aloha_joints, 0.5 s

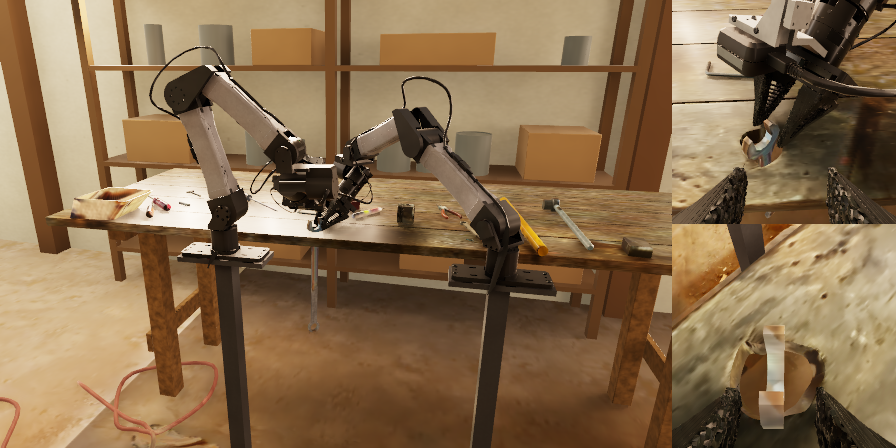R joints 47 148 122 -61 -46 -85, 252 141 14, -49 52 -70, 73 68 -1, 40. L joints -91 73 32 -46 -64 -85, 149 131 105, 90 -5 -44, -6 -100 -2, 44. Camera -982 -178 435, 93 21 -32, 22 -98 0
[-1.592, 1.271, 0.556, -0.796, -1.116, -1.488, 0.47, 0.824, 2.582, 2.131, -1.062, -0.796, -1.480, 0.43]

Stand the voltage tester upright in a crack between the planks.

[-1.592, 1.271, 0.556, -0.796, -1.116, -1.488, 0.48, 0.710, 2.325, 2.033, -1.179, -0.799, -1.447, 0.43]
